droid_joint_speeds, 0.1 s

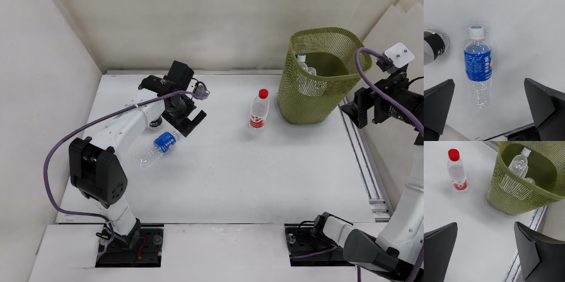R joints -26 66 98 -67 -44 -40, 269 -317 394, 83 36 -42, 49 -84 24, 72. L joints -26 101 94 -60 -3 18, 353 156 166, 35 -11 -93, -65 -74 -16, 89. Camera -110 41 852, 50 0 -87, -1 -100 0

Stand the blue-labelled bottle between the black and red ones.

[0.00, 0.00, 0.00, 0.00, 0.00, 0.00, 0.19, 0.07, 0.18, 0.10, -0.22, -0.12, 0.07, 0.01]
